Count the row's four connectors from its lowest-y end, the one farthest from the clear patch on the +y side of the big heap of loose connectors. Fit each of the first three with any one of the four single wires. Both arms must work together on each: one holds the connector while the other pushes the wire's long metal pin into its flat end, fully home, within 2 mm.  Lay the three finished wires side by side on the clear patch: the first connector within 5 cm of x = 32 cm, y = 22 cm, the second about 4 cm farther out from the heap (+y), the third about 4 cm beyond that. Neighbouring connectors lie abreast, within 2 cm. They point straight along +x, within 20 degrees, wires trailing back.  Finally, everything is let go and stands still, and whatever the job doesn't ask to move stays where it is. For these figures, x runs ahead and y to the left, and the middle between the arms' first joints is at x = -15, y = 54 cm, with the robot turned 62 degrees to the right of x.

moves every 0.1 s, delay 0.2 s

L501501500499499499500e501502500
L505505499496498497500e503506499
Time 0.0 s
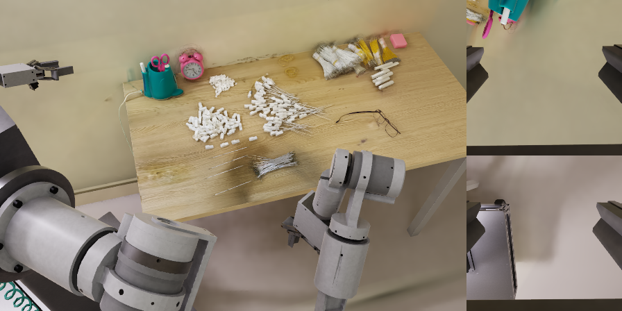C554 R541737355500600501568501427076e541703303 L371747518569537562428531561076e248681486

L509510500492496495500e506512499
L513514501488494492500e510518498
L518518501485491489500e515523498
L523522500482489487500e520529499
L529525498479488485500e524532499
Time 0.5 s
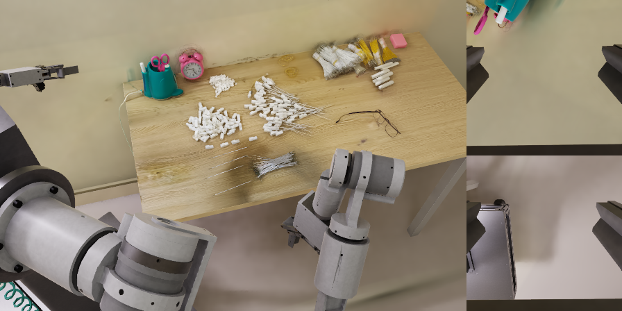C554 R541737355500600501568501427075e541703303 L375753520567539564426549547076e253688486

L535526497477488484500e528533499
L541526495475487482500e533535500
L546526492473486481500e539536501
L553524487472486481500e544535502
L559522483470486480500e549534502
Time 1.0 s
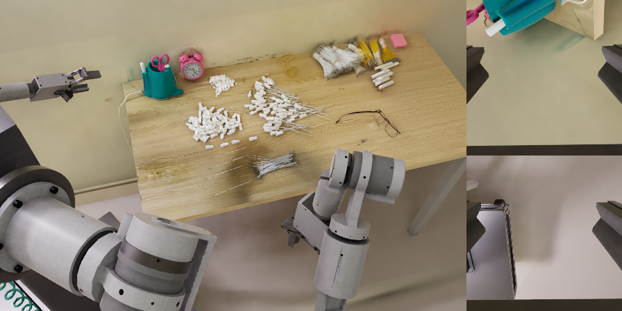C554 R541737355500600501568501427075e541703303 L393768520564546562441581500076e269704486

L564519480469486480500e552531502
L567514477470486481500e556528502
L570509472469487482500e559524502
L571504468469488483500e559519503
L570499466470488484500e560515503
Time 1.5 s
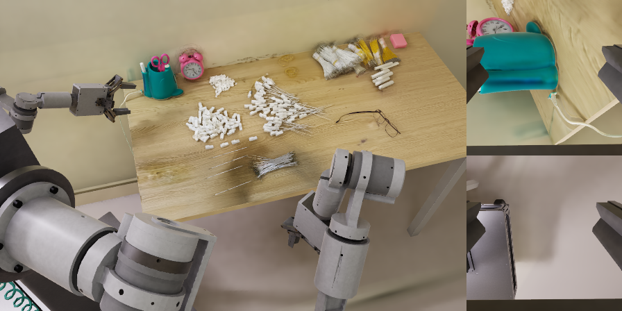C554 R541737355499600501568501427075e541703303 L425778509566555550480578441076e295719488

L569494464472489486500e559511502
L566490462473491487500e557506501
L562487462474492488500e553502501
L556485463476493490500e550499500
L550483464479494492500e546497500
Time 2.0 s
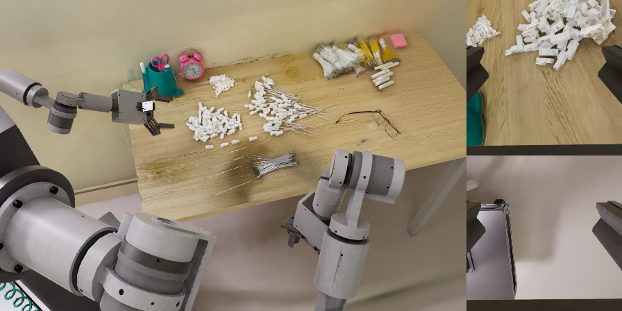C554 R541737355499600501568501427075e541703303 L458777493571561535513538408076e324725489

L543483467482495494500e541496499
L536484471484496495500e535495499
L529486476487496496500e527495499
L521489482491498497500e520496499
L512492487495500498500e511498499
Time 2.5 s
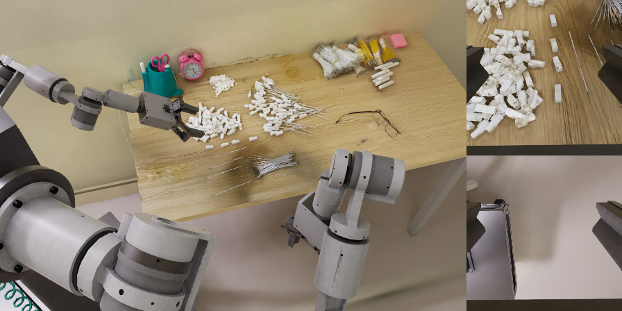C554 R541737355499600501568501427075e541703303 L479770478575562523526505403076e343723489

L505496493e504499499
L502498496
L502498497
L502498497
L501499496
L501499498
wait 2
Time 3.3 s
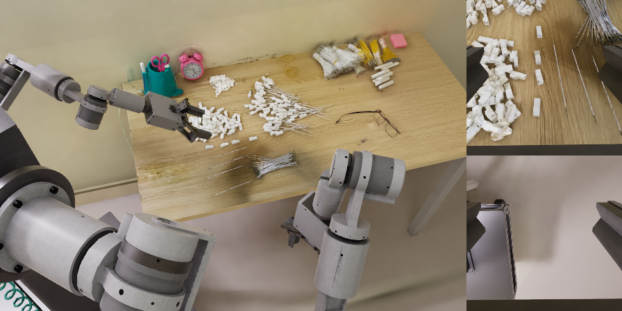C554 R541737355499600501568501427075e541703304 L482768476576562521526501404076e347722489

hold
R499502505500501501500e499501503
R496506518501504503500e496503511
R493512536503507505500e493506521
R489518553503509506500e489508531
R484524564503511507500e485508540
R480528573502512507500e481508547
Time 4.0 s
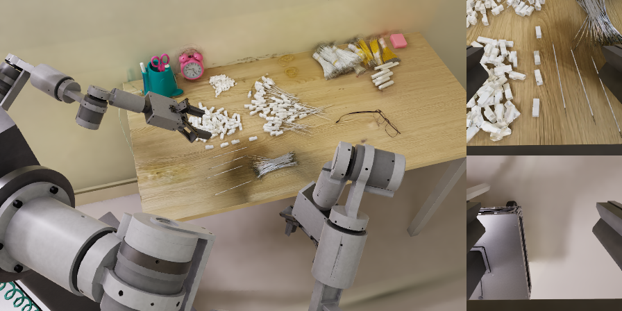C554 R538742368493600504560507421075e537705312 L482768476576562521526501403076e347722489

R477531576500513506500e478505552
R473533577498513503500e475501555
R471535574497511501500e473498555
R471534568497509498500e472495552
R472532559496508496500e471492548
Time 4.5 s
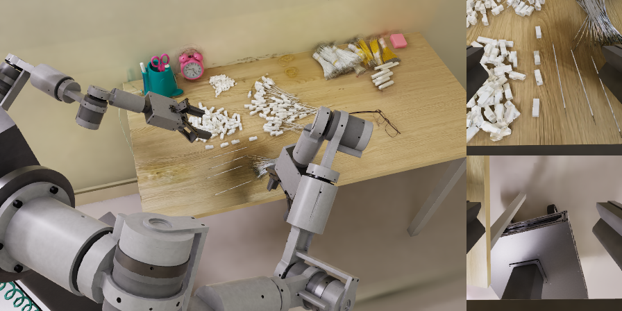C554 R526760407486599505539511408075e526706337 L482768476576562521526501403076e347722489

R475529551496507494500e471490544
R480524542497505493500e474490537
R484519532498503493500e478490529
R490513523499502494500e483492520
R494507513499501496500e490495512
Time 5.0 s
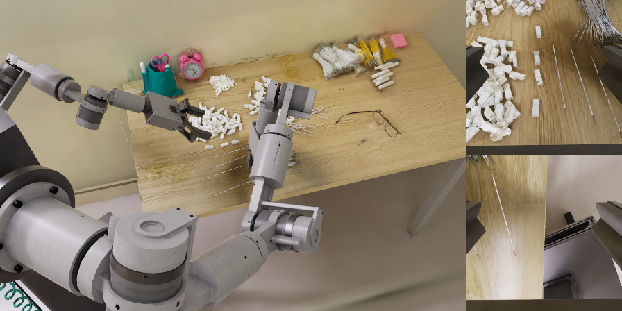C554 R514774432496600501527501404075e513703357 L482768476576562521526501403076e347722489

R498502505e496498505
hold
hold
hold
hold
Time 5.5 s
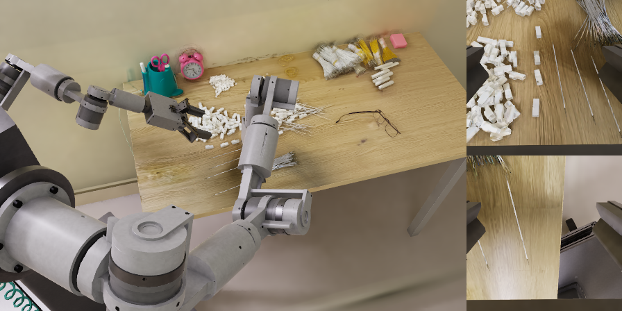C554 R513776435500600500526500404075e510701362 L482768476576562521526501403076e349722489

L502504497e503500499
L509514489499502502500e512497499
L517526481498505504500e524493500
L524533478497505506500e534488501
L527538482498505507500e541484500
L531536491499504506500e545479500
L533531505499501505500e546476499
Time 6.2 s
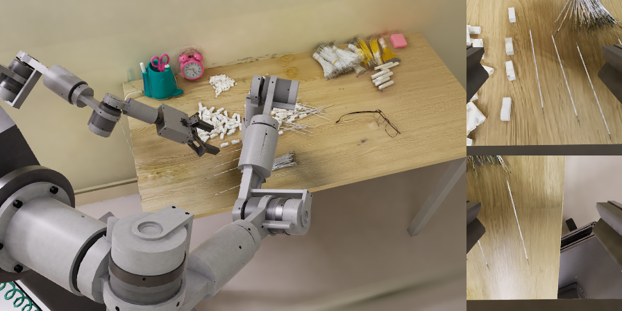C554 R513776435500600500526500404075e510701362 L491783467571569514519499402076e361717489

L536521518500498504500e545473497
L537510529501496503500e542472495
L537499536501495501500e537473495
L534491537501494499500e529476496
L527487531501495498500e521481497
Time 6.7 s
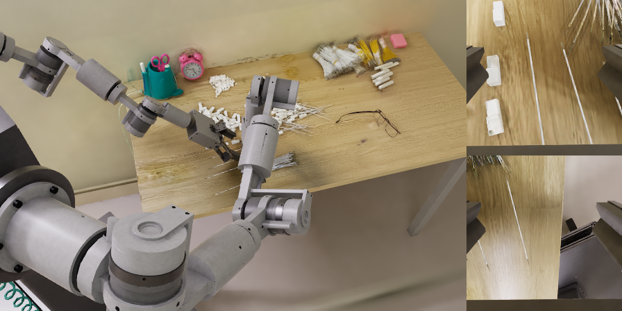C554 R513776435500600500526500404075e510701362 L508794478566574516524500403076e381705488

L517490518500498498500e512489499
L507496507e504496500
L501499502
hold
hold
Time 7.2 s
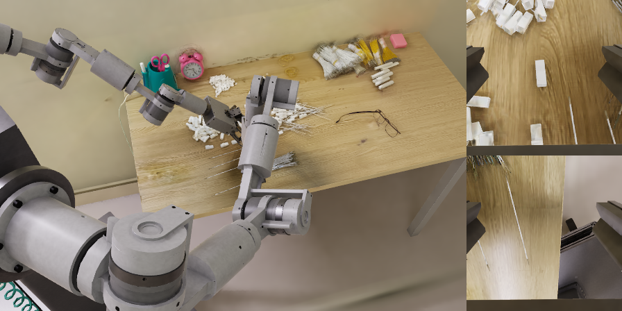C554 R513776435500600500526500404075e510701362 L516790487567572520528500404076e389699487

hold
L500502500500499500460
L499504500500499500460
L499504500500500500460
L499504500500500500474
L500504500500500500494
L500504500
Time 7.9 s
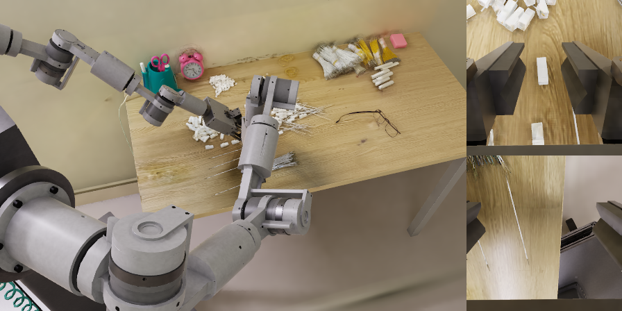C554 R513776435500600500526500404075e510701362 L516791487566572520529500404020e389699486

L499503500
L499503500
L500503500
L500503500e503497501
L500503500e503496502
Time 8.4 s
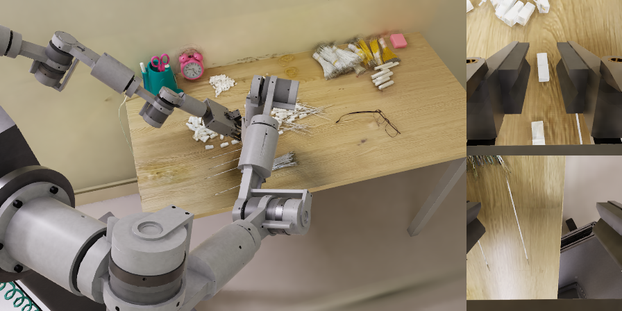C554 R513776435500600500526500404075e510701362 L516793487566572520529500404020e389700485

L500502501
L500502500
L499503500
L499503500
hold
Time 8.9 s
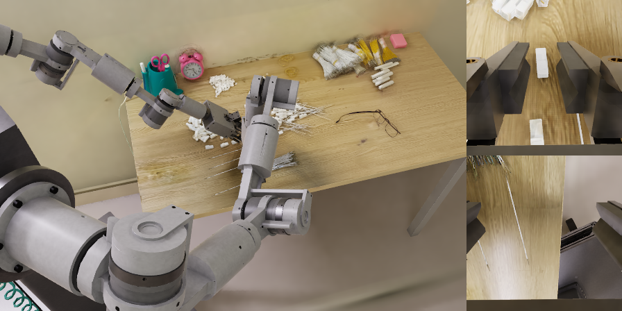C554 R513776435500600500526500404075e510701362 L516794487566572520529500404020e390699484

hold
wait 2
L501501501
L502501501
L503501500
L503502500
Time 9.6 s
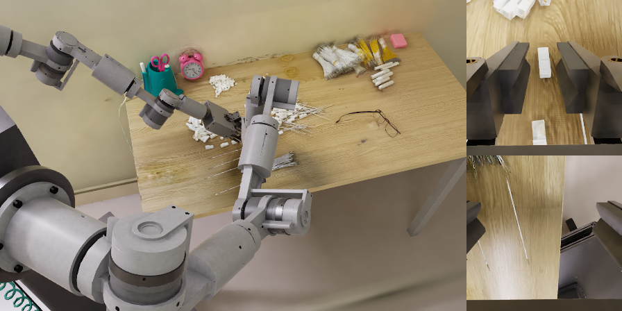C554 R513776435500600500526500404075e510701362 L516795487566572520529500404020e390699483

L502502500
L502502501
L503502501
L503502500
L502501499
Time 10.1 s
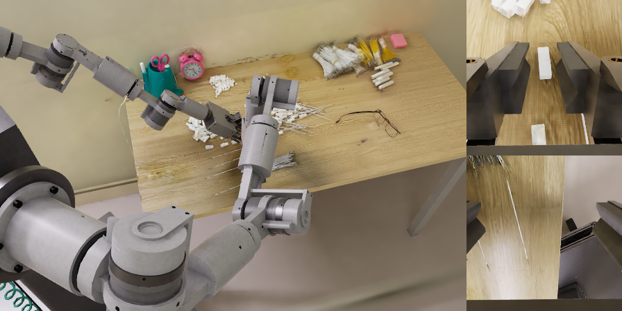C554 R513776435500600500526500404075e510701362 L517796488566572520529500404020e391699481

Le503496502
Le502496503
L501499502
hold
hold
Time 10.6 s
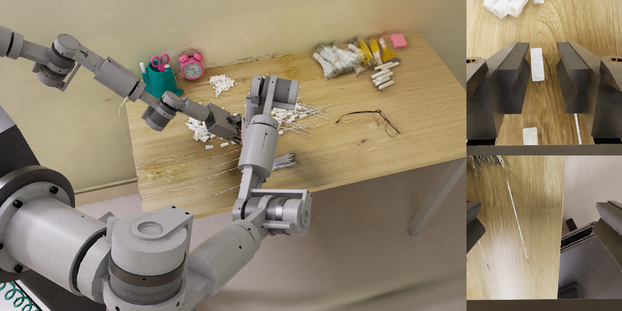C554 R513776435500600500526500404075e510701362 L517796487566572520529500404020e392698480

hold
hold
L500500500500500500480
L500500500500500500480
L500500500500500500490
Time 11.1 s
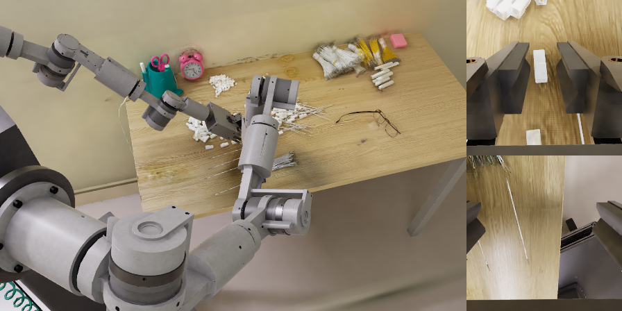C554 R513776435500600500526500404075e510701362 L517797487566572520529500404011e392698481

L500500500500500500494
L500500500500500500494
L500500500500500500494
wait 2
L491483497
L483466494
L489476503
L497494504
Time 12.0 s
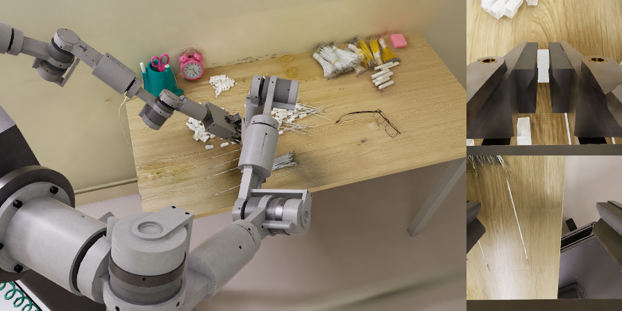C554 R513776435500600500526500404075e510701362 L514790484567572519528499404007e391697486

hold
hold
hold
L497501491e501500497
L489505466498498502494e505500489
L477510437496496505494e510500478
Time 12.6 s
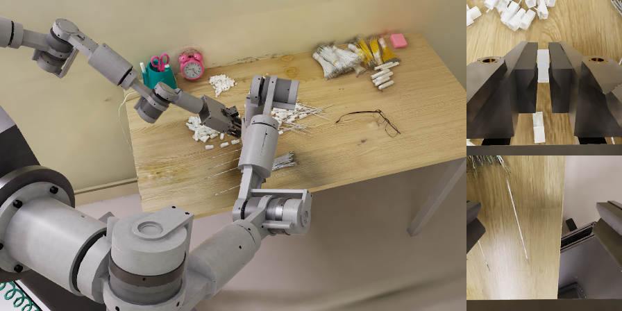C554 R513776435500600500526500404075e510701362 L513788485567572520529500404007e390696490

L464512417496495507494e513499469
L453510411497495507494e513499465
L446506419499494506494e512498465
L446503434501495505494e510498467
L454500452502497503494e507498474
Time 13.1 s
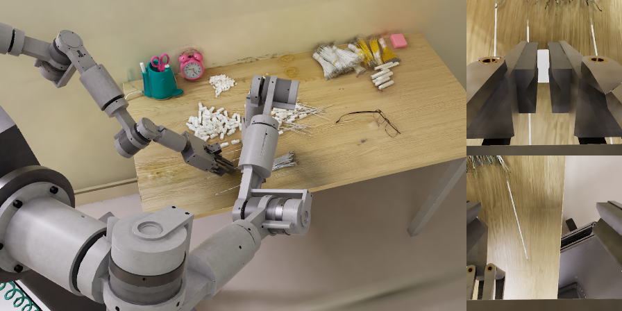C554 R513776435500600500526500404075e510701362 L493793445556580522540497408007e394696479

L471499472e504499484
L490499490e502499493
hold
hold
hold
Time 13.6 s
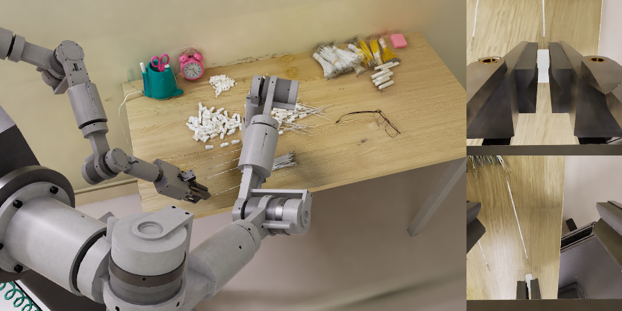C554 R513776435500600500526500404075e508701363 L480793431554581524542499409007e397695470

hold
R494512506501497500500e493502502
R481538515501491500500e477503508
R469557517500486500500e465503514
R472548510499487500500e470502511
R486521503500494500500e486500505
R496504501
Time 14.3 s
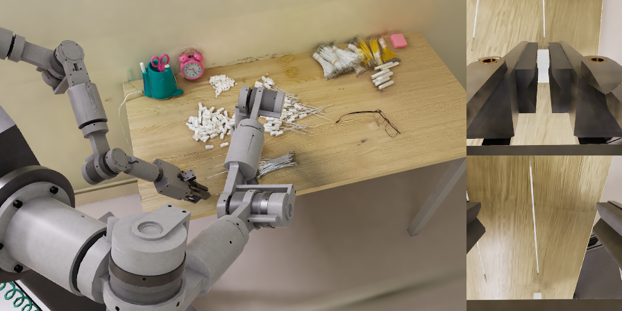C554 R503794441500600500542500409075e501701365 L480793431554581524542500409007e397695470

hold
hold
hold
R500500499500501500460
R499501499500500500460 L501501500
R499502499499500500460 L502501501
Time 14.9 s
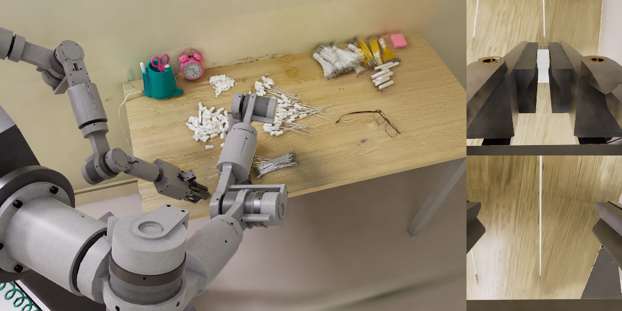C554 R503795441500600501543501410066e498702366 L480793431554581524542500409007e397695470

R499502499499500500477 L502501501
R499502499 L502502500
L502502501
R499501499 L502501501
R499502499 L502501500
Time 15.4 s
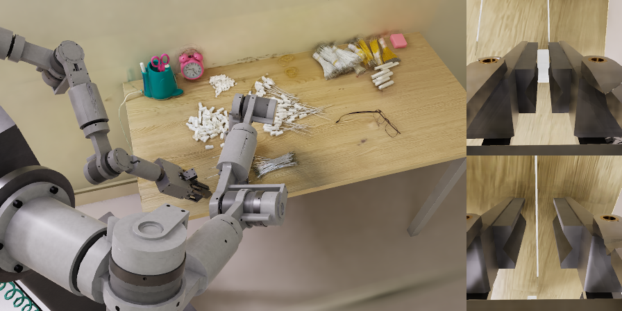C554 R503796440500600500542500409021e498702366 L481793432554581525542500409007e397695470

R499502499 L502501500
R499501499 L502501500
R499501499 L501502500
R499502499 L501502500
R498502499 L500502500
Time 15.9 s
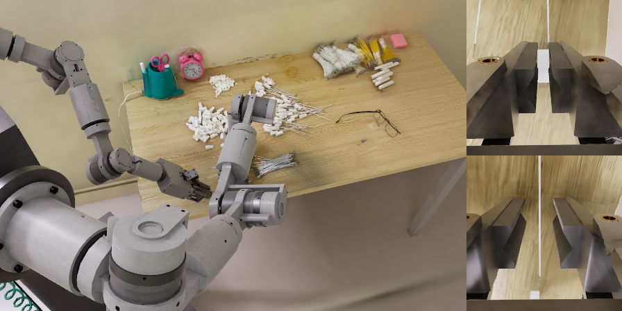C554 R502796441500600500543500410021e497702366 L482794433553581525542500409008e397695469

R498502499 L500502500
R499502499 L500503500
R499501499 L500502499
R499502499
R500502500
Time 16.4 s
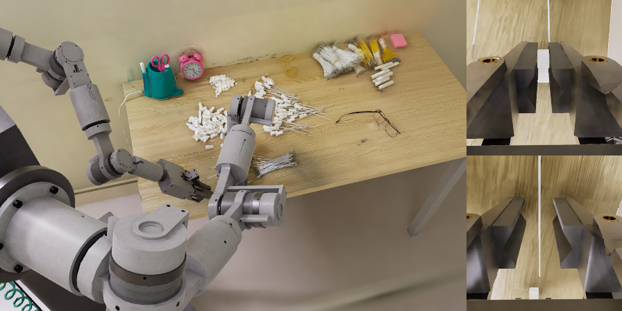C554 R502797440500600500543500410021e497703366 L482795433553581525542500409008e397695469

R500502500
hold
R500502500
R500502500
R500502500
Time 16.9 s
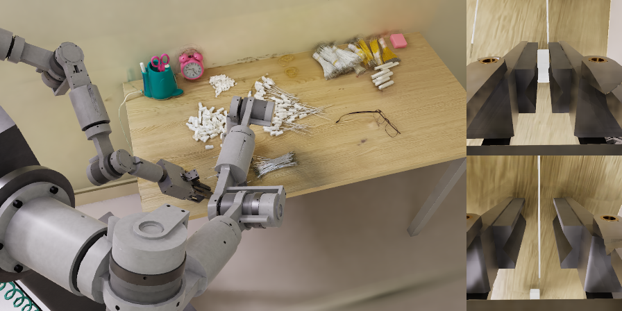C554 R502798440500600500543500410021e497703366 L482795432554581525542500409008e397695469

hold
R500502500
R500502500
R500500500
R500500500
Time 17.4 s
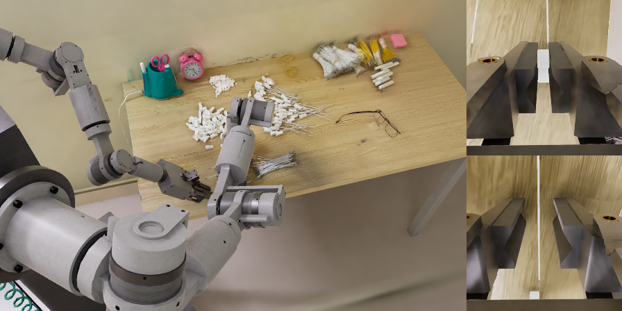C554 R502799440500600500543500410021e497703366 L482795432553581525542500409007e397695469

R500500499
R500499499
hold
hold
hold
L500501499
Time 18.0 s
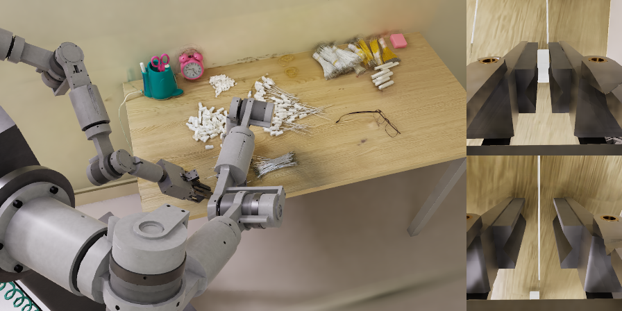C554 R501799440500600500543500410021e497703365 L482795432554581525542500409007e397696468

L500501498
L500501497
hold
hold
hold
hold
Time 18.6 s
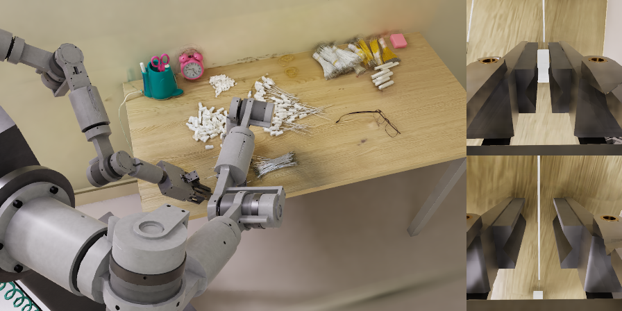C554 R501799440500600500543500410021e497703365 L482795432554581525542500409007e397696468

hold
hold
L500502500
L501503500
L500503500
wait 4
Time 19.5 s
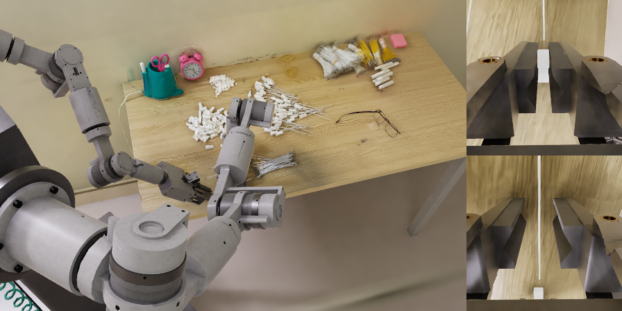C554 R501799440500600500543500410021e497703365 L482796432554580525542500409007e397696467

hold
R500500500500500500479
R500500500500500500479
R500500500500500500489
hold
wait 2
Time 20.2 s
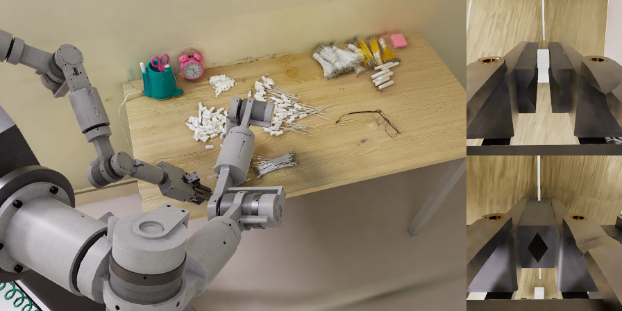C554 R501799440500600500543500410000e497703365 L482796432554580525542500409007e396697467

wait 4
R500499500 L498499498501500497494
L497498498503499494494
L496499498503500495494
R500497500 L497498497503500495494
R500495500 L498497498503499494494
R500495500 L498498498503500494494
R500496500 L498498499503500494494
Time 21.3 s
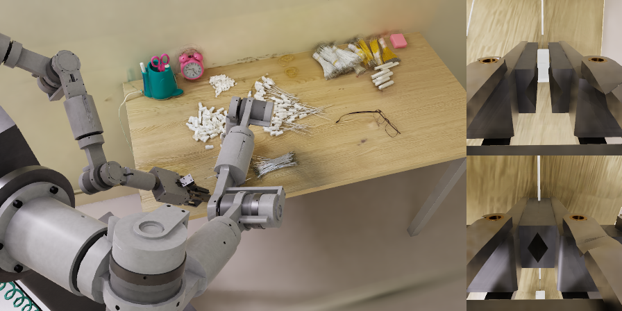C554 R501798440500600500543500410000e497703365 L481796430561574529543500410007e394699465

R501497500 L499498499502500495494
R501492500 L499494499502500495494
R500487500 L499490500503500495494
R500491500 L500493500502500497494
R501497500 L501497499
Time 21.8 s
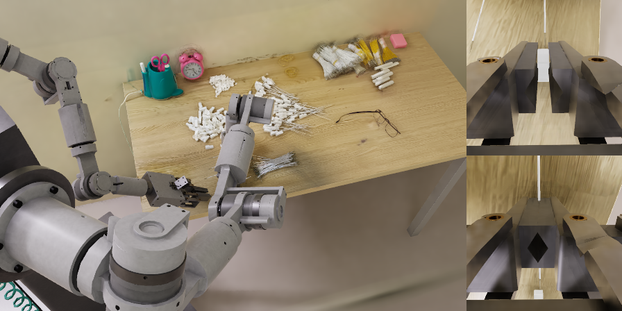C554 R501794440500600500543500410000e497703365 L480793430568566533544500410007e392702462

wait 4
R499500500
R498501499
R498501499
R498501498
R498501498
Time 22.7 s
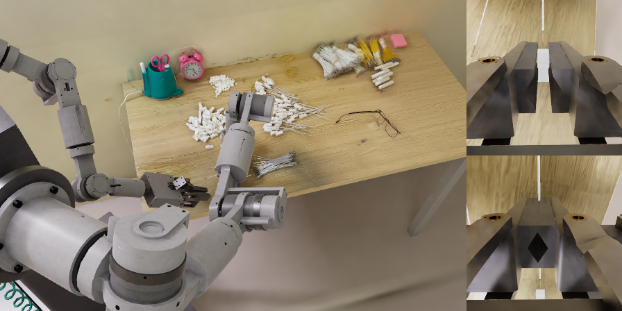C554 R501793440500600500543500410000e497704365 L480792430568565533544500410007e392702462

R498501498
R498501499
R498500499
R497500499
R498501499
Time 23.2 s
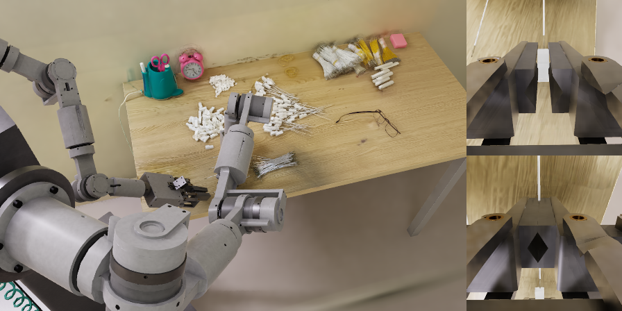C554 R500794439500600500543500410000e497704364 L480792430568565533544500410007e392702462

R498501499
R497500499
hold
hold
hold
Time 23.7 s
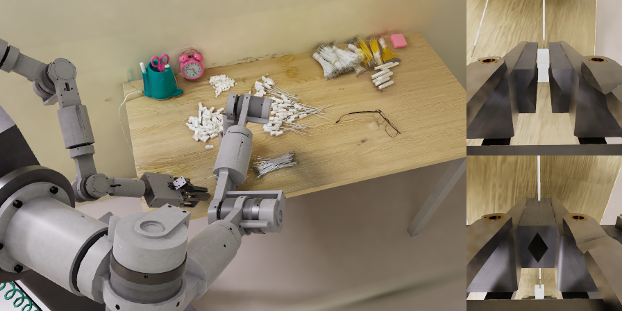C554 R499794439500600500543500410000e497705364 L480792430568565533544500410007e392702462

hold
R498500499
R495500499
R494501498
R494501497
R495501497
R495501498
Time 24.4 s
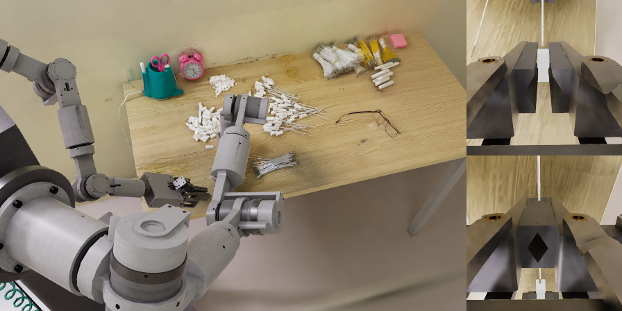C554 R497794438500600500543500410000e496706363 L480792430568565533544500410007e392702462

R495501498
R496500498
R497500498
R497501498
R497501498
